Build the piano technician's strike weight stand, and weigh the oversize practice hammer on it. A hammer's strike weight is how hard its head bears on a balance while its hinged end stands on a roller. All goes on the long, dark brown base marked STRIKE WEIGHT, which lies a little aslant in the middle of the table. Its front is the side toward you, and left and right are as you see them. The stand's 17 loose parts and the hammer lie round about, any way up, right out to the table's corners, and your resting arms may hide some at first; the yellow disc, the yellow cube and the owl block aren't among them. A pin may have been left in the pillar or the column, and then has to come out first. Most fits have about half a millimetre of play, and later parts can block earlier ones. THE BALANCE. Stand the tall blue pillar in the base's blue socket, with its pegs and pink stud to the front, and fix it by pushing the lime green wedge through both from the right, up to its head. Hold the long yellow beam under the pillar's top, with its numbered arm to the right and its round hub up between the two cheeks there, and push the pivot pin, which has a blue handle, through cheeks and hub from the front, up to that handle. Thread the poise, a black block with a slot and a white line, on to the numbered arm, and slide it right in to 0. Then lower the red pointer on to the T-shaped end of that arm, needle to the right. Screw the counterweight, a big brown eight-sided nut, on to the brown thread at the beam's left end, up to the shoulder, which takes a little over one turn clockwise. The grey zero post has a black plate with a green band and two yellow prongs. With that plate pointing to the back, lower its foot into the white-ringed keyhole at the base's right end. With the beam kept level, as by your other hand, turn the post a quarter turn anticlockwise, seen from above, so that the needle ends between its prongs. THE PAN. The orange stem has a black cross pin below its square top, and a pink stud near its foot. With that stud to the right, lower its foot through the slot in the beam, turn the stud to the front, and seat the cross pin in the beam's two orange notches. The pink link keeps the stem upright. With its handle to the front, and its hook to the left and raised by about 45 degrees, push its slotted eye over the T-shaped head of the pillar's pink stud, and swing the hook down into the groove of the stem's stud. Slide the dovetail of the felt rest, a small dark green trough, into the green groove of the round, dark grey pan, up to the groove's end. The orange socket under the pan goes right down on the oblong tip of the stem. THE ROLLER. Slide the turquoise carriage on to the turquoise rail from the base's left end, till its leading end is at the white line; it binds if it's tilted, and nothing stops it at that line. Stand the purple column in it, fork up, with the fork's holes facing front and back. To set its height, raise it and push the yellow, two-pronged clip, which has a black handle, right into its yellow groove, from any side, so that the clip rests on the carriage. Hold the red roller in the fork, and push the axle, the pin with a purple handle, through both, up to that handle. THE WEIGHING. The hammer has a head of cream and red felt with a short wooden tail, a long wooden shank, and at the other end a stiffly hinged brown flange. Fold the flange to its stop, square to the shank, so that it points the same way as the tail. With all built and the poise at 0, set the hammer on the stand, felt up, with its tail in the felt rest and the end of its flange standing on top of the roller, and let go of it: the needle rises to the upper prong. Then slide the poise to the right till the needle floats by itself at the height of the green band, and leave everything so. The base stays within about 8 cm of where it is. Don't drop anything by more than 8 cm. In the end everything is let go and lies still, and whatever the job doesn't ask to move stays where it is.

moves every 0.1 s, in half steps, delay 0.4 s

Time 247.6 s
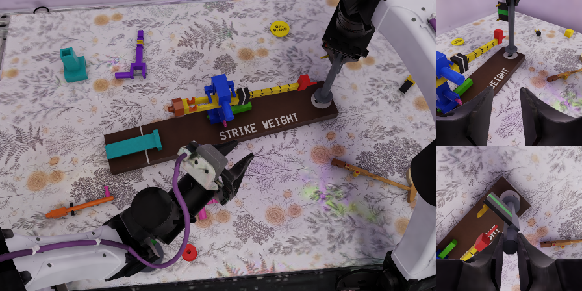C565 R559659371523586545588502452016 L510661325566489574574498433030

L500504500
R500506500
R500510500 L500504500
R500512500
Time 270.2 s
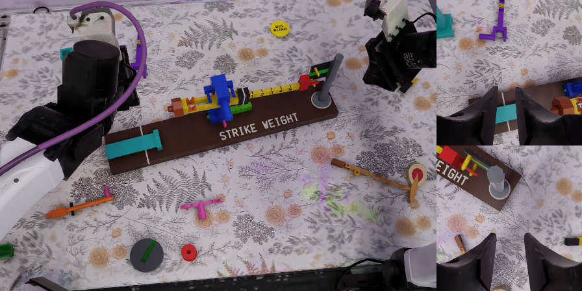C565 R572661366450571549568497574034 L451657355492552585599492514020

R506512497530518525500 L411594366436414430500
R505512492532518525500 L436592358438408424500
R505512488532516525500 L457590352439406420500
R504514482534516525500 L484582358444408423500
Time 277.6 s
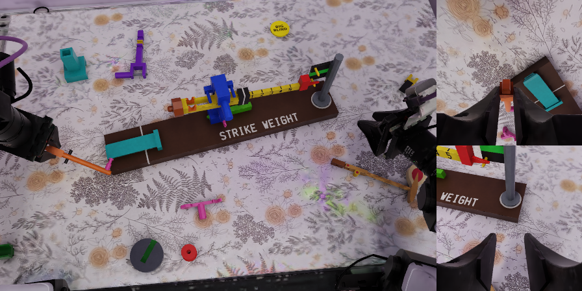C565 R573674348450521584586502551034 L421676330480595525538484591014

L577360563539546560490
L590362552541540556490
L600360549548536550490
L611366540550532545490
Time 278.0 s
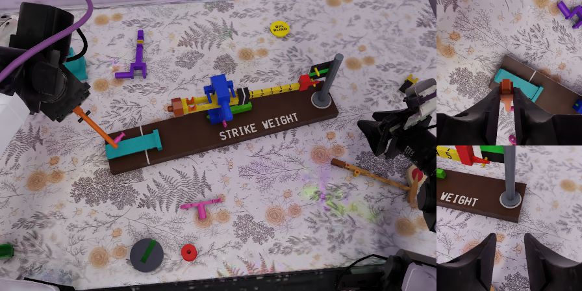C565 R573674348450521584586502551034 L434657344467580549571487569014

L618374530553528539490
L611398520551520533490
L605418513550514524490
L582448509543508518490
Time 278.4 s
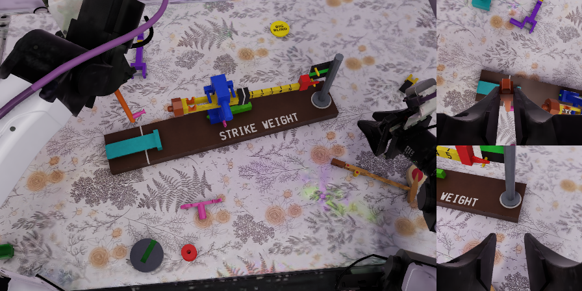C565 R573674348450521584586502551034 L453641351467561572589495546014

L564474508537502513490
L541506508527498510490
L530520507524496506490
L517522510518496502490
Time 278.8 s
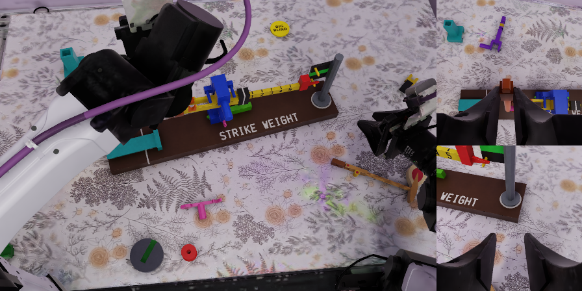C565 R573674348450521584586502551034 L474630352474540588596499528014

L507524511516496499490
L499512512514494497490
L495508512512494497490
L493490509510496497490
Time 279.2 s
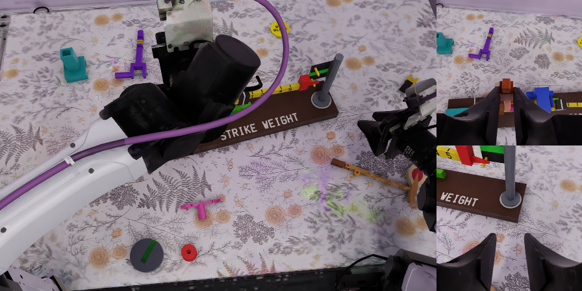C565 R573674348450521584586502551034 L483634351476530592597502524014

L491484507508496499490
L492480505508496499490
L492480505506496499490
L492482505506496499490
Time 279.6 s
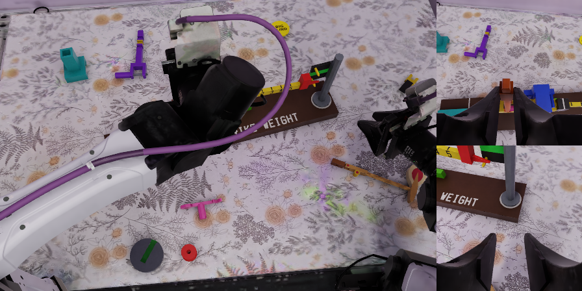C565 R573674348450521584586502551034 L485641351475527593597502525014

L490482503506496501490
L490484503
L490486503
L492490501
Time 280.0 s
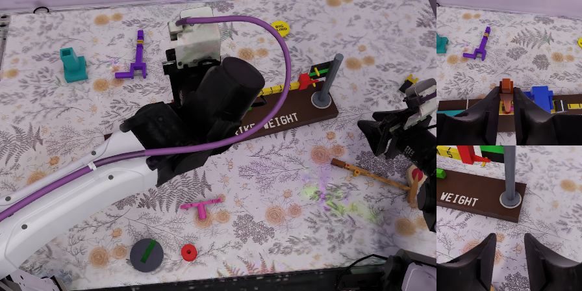C565 R573674348450521584586502551034 L485641352475526593597501525014

L494492499
L496494498
L496496498
L496496498
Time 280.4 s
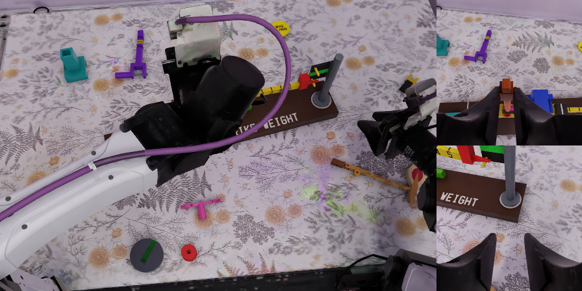C565 R573674348450521584586502551034 L485639352474524594596501526014

hold
hold
hold
L502504500
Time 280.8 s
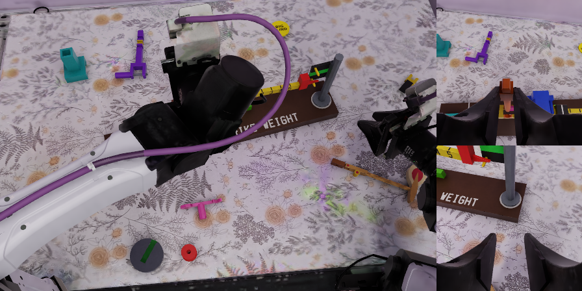C565 R573674348450521584586502551034 L484639352474523594596501527014

L502504500
hold
L500504500
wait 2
L502508500
L502512500498498500490
L502514500
L502512500
L500516502
L500518502
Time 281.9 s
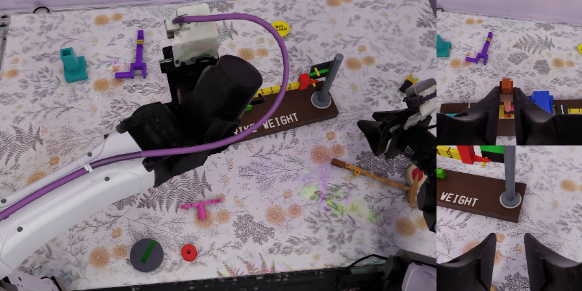C565 R573674348450521584586502551034 L484638352474523594596500527014

L500520502
L502518502
L504516502
L504516502
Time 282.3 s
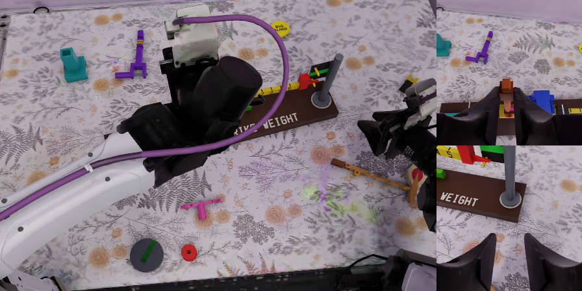C565 R573674348450521584586502551034 L484639352474524594596501527014

L504514502
L504514504
L504514504
L504516504
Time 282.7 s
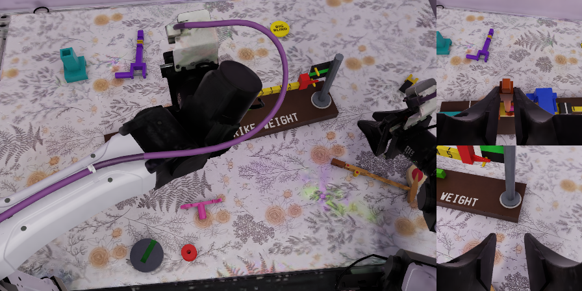C565 R573674348450521584586502551034 L484641352473524593596501527014

L504516504
L504516504
L504512504
L504510502
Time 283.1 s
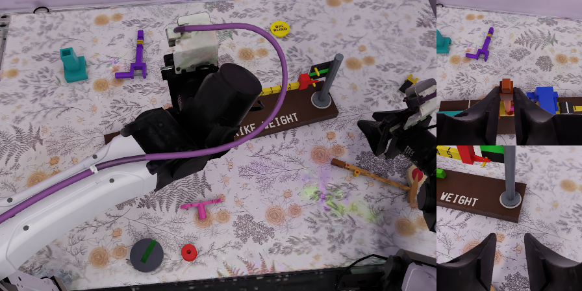C565 R573674348450521584586502551034 L484643352473524593596501527014

L504508502
L504506502
L504504504
L504504504
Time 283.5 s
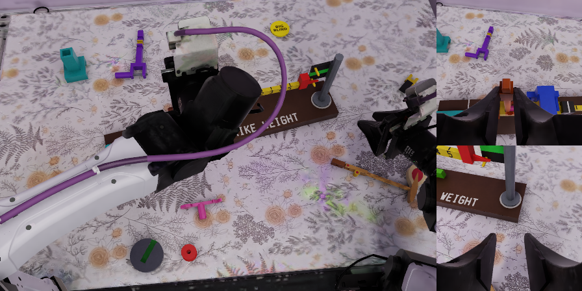C565 R573674348450521584586502551034 L484644352473524593596501527014

L504504502
L504504502
L504504502
L502504502
L502506502
L502506502
L502506502
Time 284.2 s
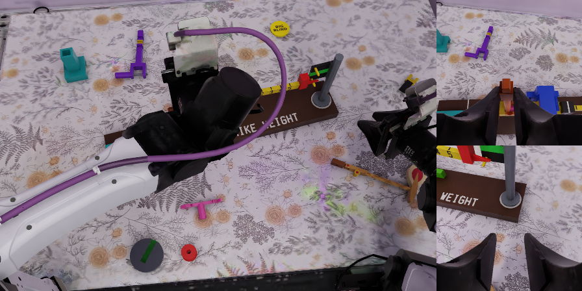C565 R573674348450521584586502551034 L484644352473524593596501527014

hold
hold
hold
hold
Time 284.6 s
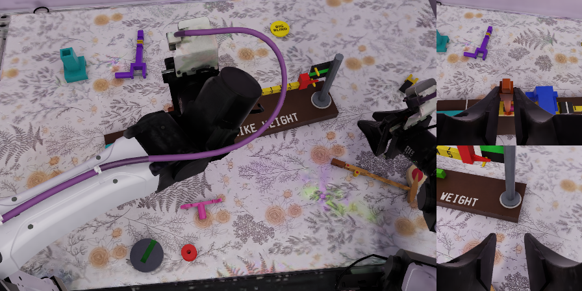C565 R573674348450521584586502551034 L484644352473524593596500527014

L500506500
L500514500
L500514500
L500514500
L502514500
L500514500
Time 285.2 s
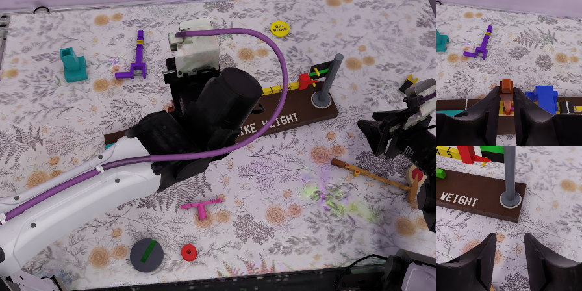C565 R573674348450521584586502551034 L484645352473524593596501528014

L500516500
L500516500
L502512500
L502508500
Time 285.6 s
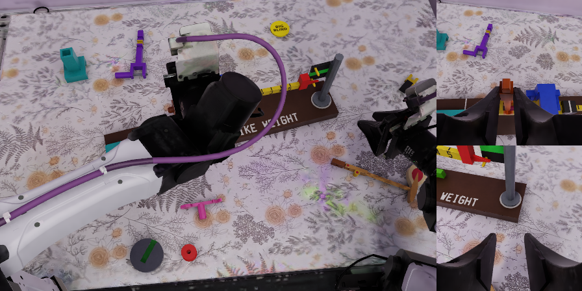C565 R573674348450521584586502551034 L484648352473524593596501528014

L502504502
hold
hold
hold
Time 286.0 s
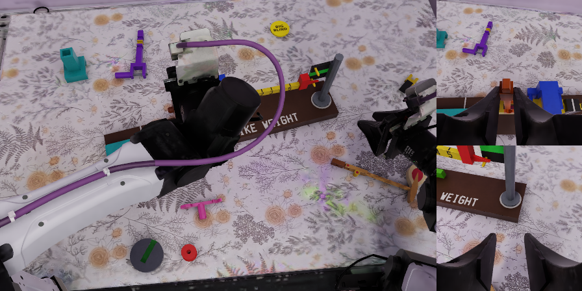C565 R573674348450521584586502551034 L484650352473524593596501528014

L500504500500510500490
L498506502500520500490
L500506500500542502490
L504490500502560498490
L508470501506572497490
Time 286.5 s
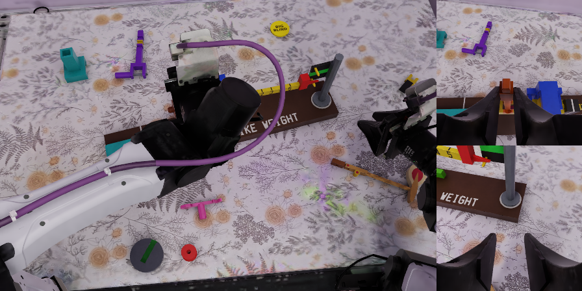C565 R573674348450521584586502551034 L484650352473524593596500528014

L510468501508576499490
L516474501508578503490
L518478500508578505490
L518480498507576507490
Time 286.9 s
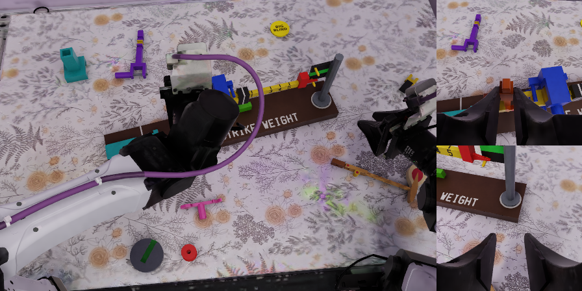C565 R573674348450521584586502551034 L483657352488527596599500512014

L519484494509576507490
L521486492509576507490
L519488490510576505490
L519488488510576505490
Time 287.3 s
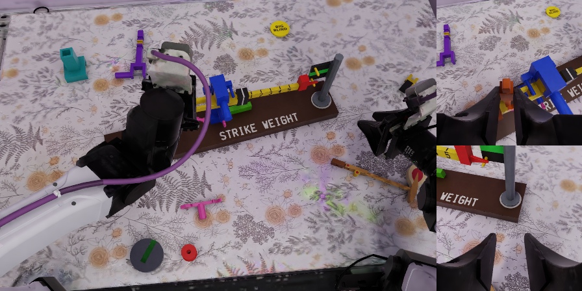C565 R573674348450521584586502551034 L483657353519527594598497481014

L519488484512576505490
L520492482512578505490
L519496484512578505490
L519498486510580505490
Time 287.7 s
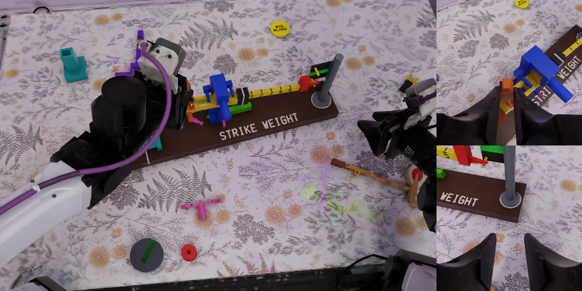C565 R573674348450521584586502551034 L484658354547527584588497452014

L517492487510582503490
L515486485510578503490
L514484481510574501490
L512484481512558499490
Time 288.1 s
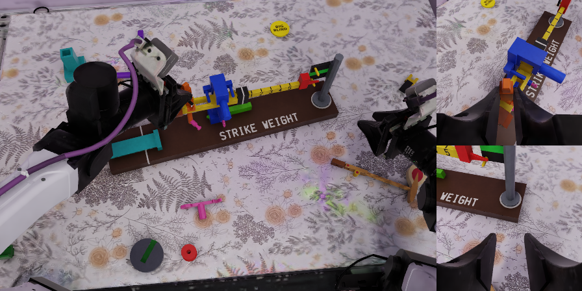C565 R573674348450521584586502551034 L485660353570527566569497428014

L510484483512546499490
L508482483510532499490
L505480486508522499490
L505478488504516496490
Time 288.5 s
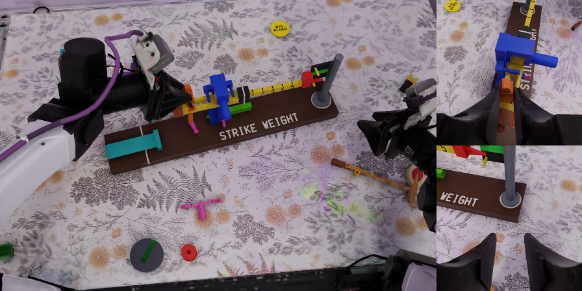C565 R573674348450521584586502551034 L486662353587528542544497410014

L505478490502514496490
L503478490502512496490
L503482492502510496490
L503488492500506496490
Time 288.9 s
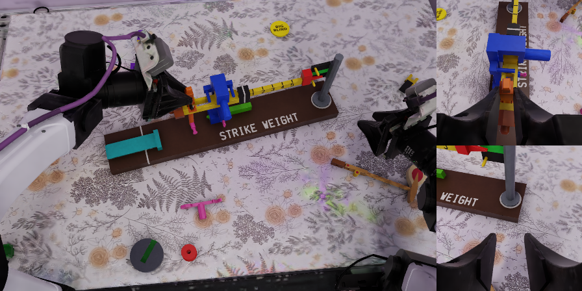C565 R573674348450521584586502551034 L487663352591527533534501406014

L505492494
L504492496
L504492498
L502492500
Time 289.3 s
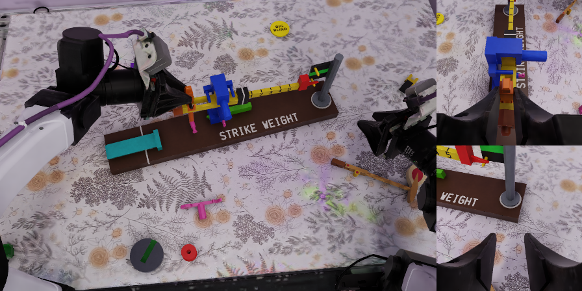C565 R573674348450521584586502551034 L487661352592526530530501405014

L502492500
L502494500
L502496500
L502496500
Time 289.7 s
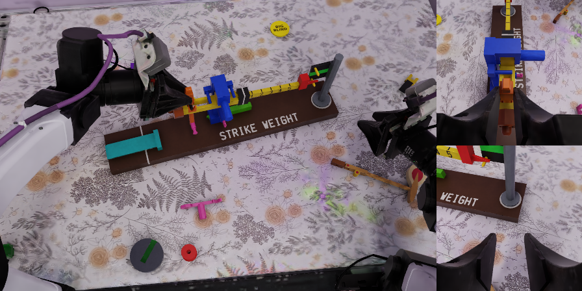C565 R573674348450521584586502551034 L487661351592526528529501404014

L502496500
L502496500
L502496500
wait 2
L502500500502502502490
L502504498
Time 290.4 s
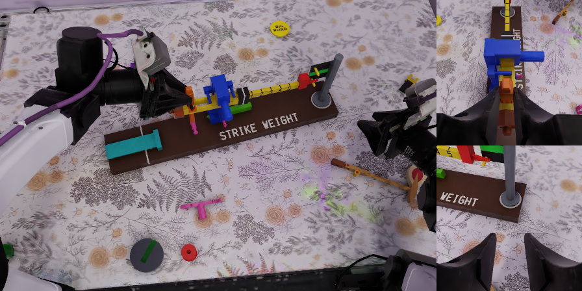C565 R573674348450521584586502551034 L487661351592526528529500404014

L502506498
L500512500
L500514500
L500518500
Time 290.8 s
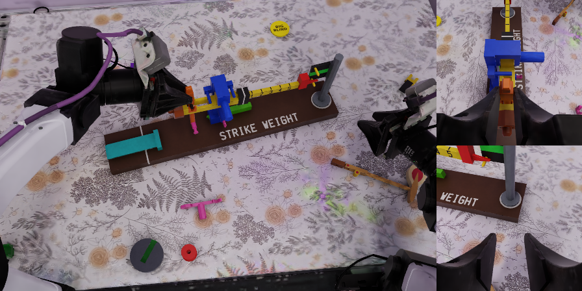C565 R573674348450521584586502551034 L487660351593525528529500404014

L500520500
L500522500
L500526500
L498530500
L498530500
L498532500
L498532500
L498532500
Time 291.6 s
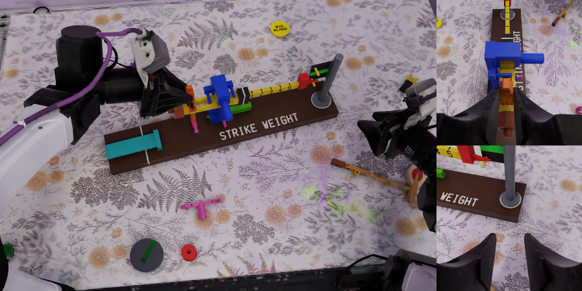C565 R573674348450521584586502551034 L487660351593525528529501404014

L496532500
L496532500
L496532498
L496526498
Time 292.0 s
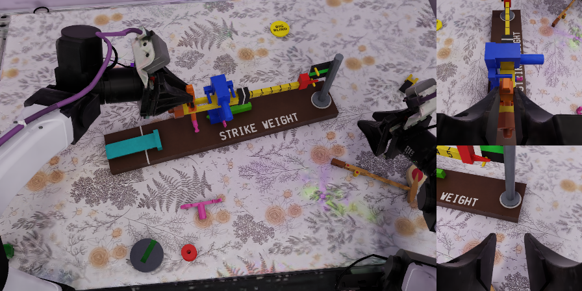C565 R573674348450521584586502551034 L487660351593524528528501404014

L498514500
L498508500
L498504500
hold
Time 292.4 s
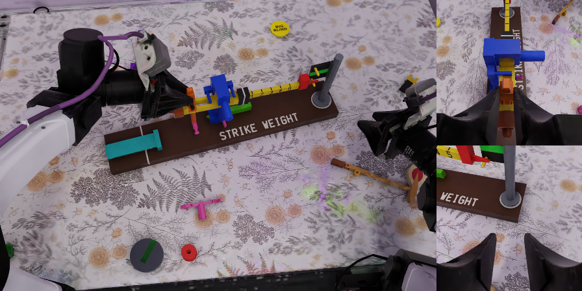C565 R573674348450521584586502551034 L487662351593525527528501404014

hold
hold
hold
hold
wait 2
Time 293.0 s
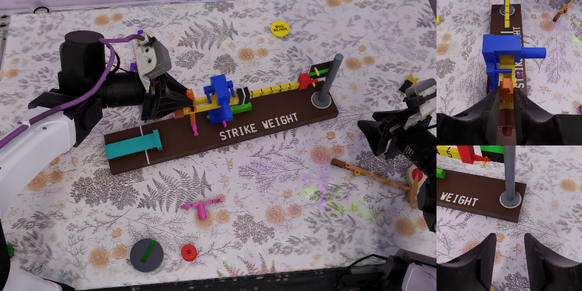C565 R573674348450521584586502551034 L487663351593525528528501404014

hold
L500502500500500500514
L500502500500500500513
L500502500500500500512
hold
L502496500
L502496498
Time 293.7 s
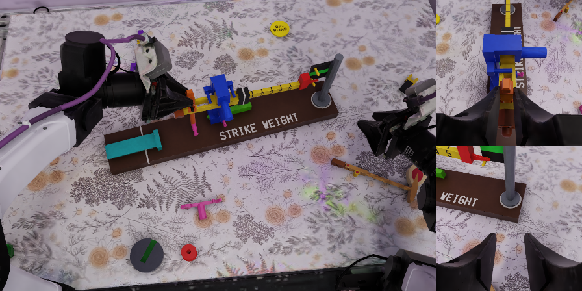C565 R573674348450521584586502551034 L487664351592526528529501404020

L502496500
L502496500
L502496500
L502496498
L502496498
L500496500
L500496500
L502496500
L500496500
L500496500
L484480495
L469466491
L457450486
L447432483502498500500
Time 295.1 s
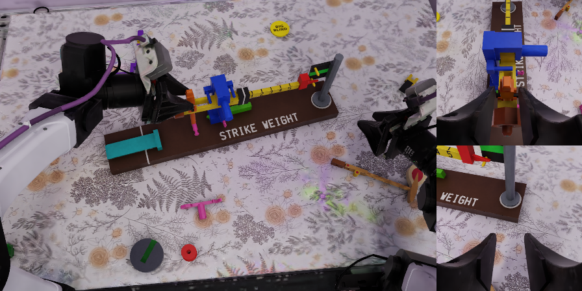C565 R573674348450521584586502551034 L487664351592526528529501404026

L462420475504500504500
L477422462501500506500
L493442443497502512500
L498464430492500517500
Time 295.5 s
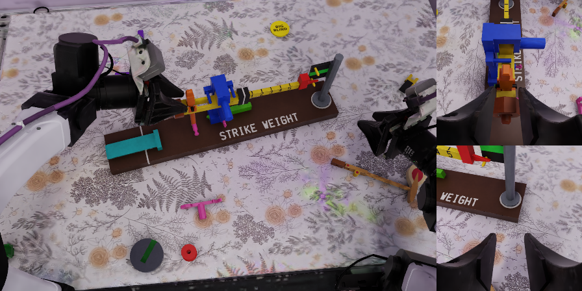C565 R573674348450521584586502551034 L483663350592527528529499404026

L500492412492498527500
L502514402491496535500
L494552387492494547500
L485594374487492555500
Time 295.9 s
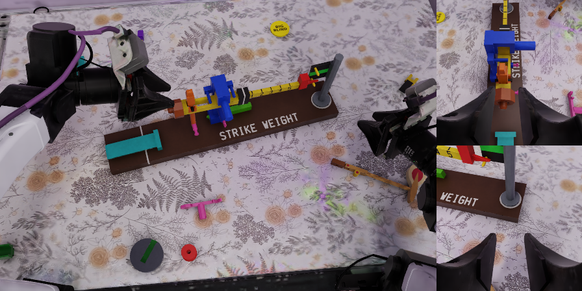C565 R573674348450521584586502551034 L479654346592528528529502404026

L469644373487492563500
L458668382488492567500
L453674412495492562500
L456670434501492556500
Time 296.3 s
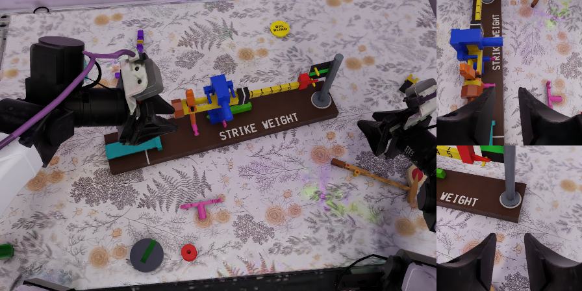C565 R573674348450521584586502551034 L482653331588540525526505403026

L472644472507492541500
L492614499512490527500
L512570527515490513500
L521548536513488507500
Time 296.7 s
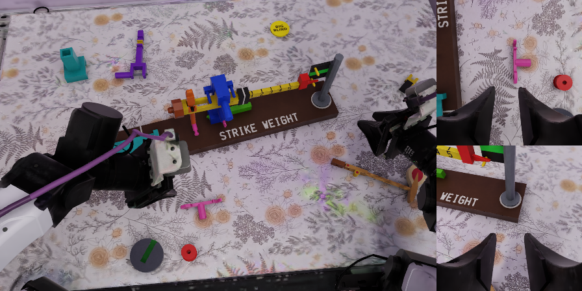C565 R573674348450521584586502551034 L479677310574565519521505402026

L517522534512488503500
L508508527508490501500
L500502518506490501500
L495504512502490502500
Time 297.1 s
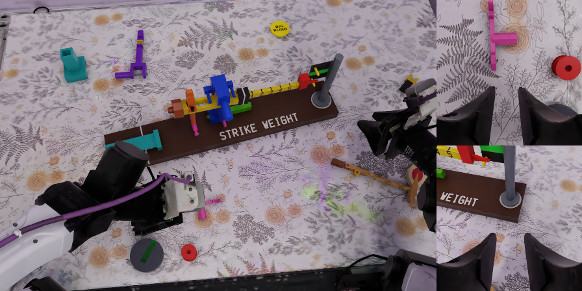C565 R573674348450521584586502551034 L477696304563575518518508402026

L495506508502492502500
L493508507500492504500
L494508505500492504500
L494506501500494504500
